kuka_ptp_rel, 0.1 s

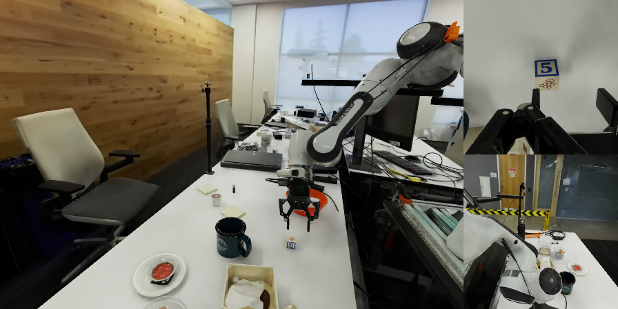R joints -83 59 45 -128 -34 145 -104, 411 -132 65, -5 49 -87, -100 -2 4, 63. Camera 474 556 564, 24 -91 -33, -97 -25 1

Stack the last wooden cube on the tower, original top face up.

PTP_REL {A1 0.59, A2 0.87, A3 -0.74, A4 0.08, A5 -0.99, A6 0.80, A7 0.62}
